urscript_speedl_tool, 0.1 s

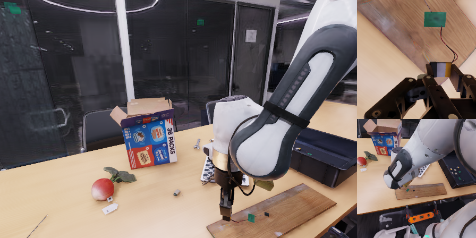R 134 433 399, 4 100 -2, -36 -1 -93, 30. Camera 506, -1 32 95, 100 2 0

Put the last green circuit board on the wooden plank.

speedl(in_tool([0.086, -0.004, 0.023, 0.00, 0.01, -0.77]), a=5)
rq_move(255)
